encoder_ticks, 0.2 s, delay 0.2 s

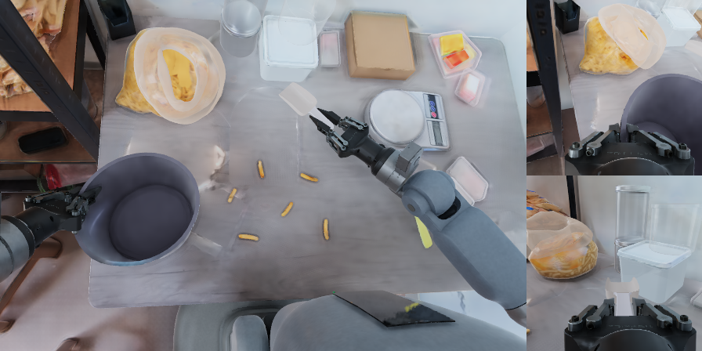R joints -61 47 1 107 32 -9 -10, 492 -64 71, 69 66 -30, 69 -72 0, 24. L joints 156 -36 -109 -126 -76 36 25, 302 380 163, 53 -36 -76, -32 -92 22, 10. Camera 153 204 854, 24 -17 -96, -4 -99 16
1352,2585,2058,3261,2411,1951,1931,24,3824,1643,805,613,1184,2456,2334,10

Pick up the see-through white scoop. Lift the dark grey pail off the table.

1350,2579,2064,3274,2416,1945,1933,0,3821,1637,795,609,1178,2458,2348,0
